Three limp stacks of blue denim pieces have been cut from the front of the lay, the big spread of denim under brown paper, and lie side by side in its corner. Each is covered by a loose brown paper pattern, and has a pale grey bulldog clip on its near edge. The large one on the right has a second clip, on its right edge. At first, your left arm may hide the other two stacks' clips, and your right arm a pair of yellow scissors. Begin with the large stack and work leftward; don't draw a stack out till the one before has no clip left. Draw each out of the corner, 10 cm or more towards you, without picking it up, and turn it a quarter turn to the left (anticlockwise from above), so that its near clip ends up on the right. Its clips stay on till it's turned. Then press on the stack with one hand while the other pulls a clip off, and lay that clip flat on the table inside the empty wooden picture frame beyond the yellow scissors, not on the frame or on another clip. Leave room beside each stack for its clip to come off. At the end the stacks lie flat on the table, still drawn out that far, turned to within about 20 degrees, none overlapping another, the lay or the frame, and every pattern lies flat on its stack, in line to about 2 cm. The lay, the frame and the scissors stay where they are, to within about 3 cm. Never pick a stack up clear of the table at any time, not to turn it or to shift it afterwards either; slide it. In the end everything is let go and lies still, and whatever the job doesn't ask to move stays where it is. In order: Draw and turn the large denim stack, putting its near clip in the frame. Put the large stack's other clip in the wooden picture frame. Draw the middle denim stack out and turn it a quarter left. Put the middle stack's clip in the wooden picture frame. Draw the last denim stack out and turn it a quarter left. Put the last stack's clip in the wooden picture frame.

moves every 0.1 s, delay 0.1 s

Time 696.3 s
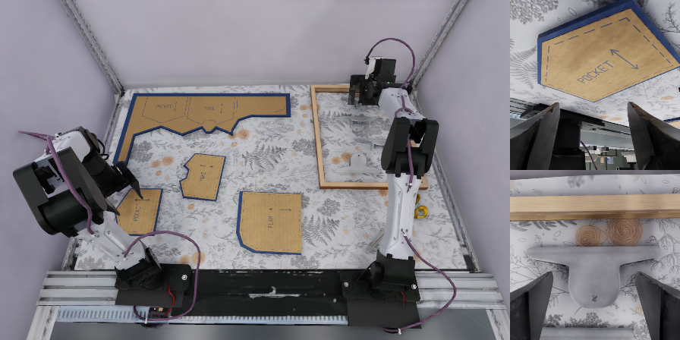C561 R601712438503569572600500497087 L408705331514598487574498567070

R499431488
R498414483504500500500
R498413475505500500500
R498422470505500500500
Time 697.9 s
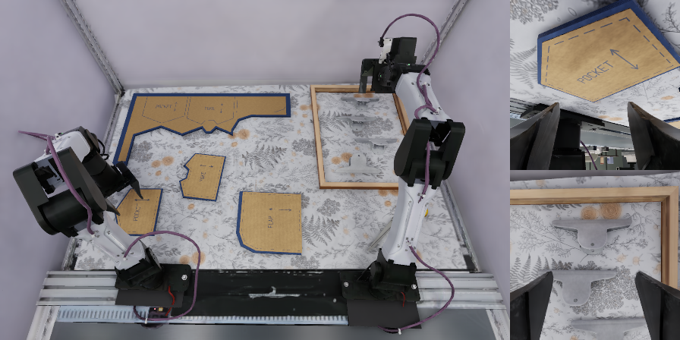C561 R601684426503569573600499496087 L408705331514598487574498567070

R499497501
R499502501
R499503501
R500503501
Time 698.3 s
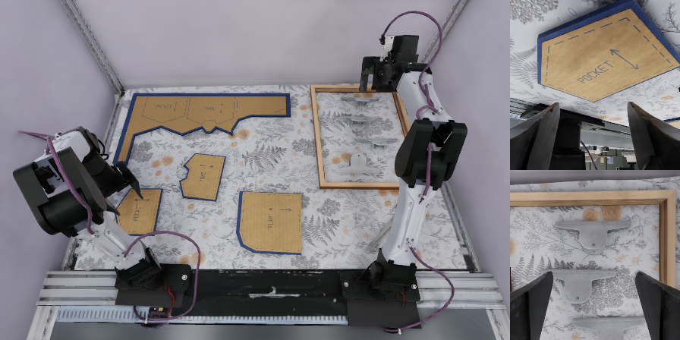C561 R600682426503568574600499497087 L408705331514598487574498567070

R500503501
R500503501
R500503501
R500503501
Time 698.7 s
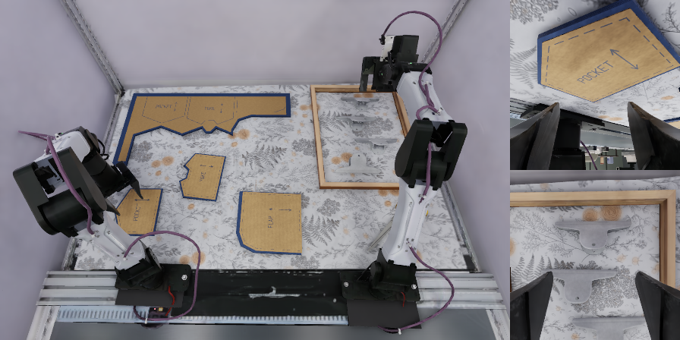C561 R600682426503568574600499497087 L408705331514598487574498567070

R500503501
R500503501
R500503501
R500503501
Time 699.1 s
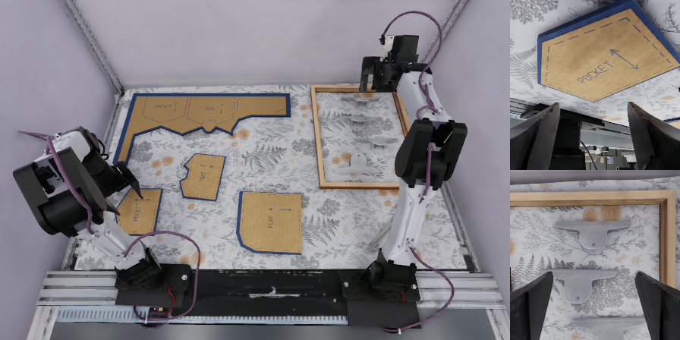C561 R600682426503568574600499497087 L408705331514598487574498567070

R500503501
R500502501
R500502501
R500503501
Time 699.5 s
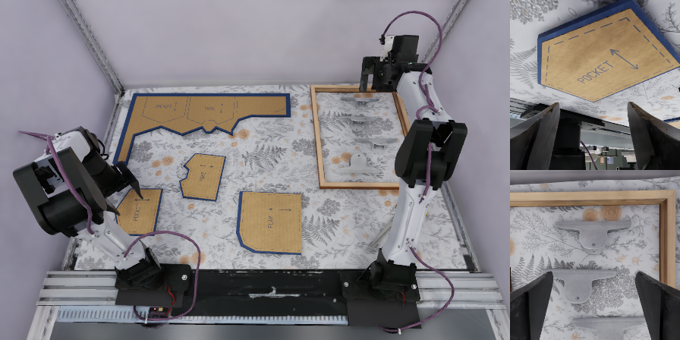C561 R600682426503568574600499497087 L408705331514598487574498567070

R500502501
R500502501
R500502501
R500502501
done
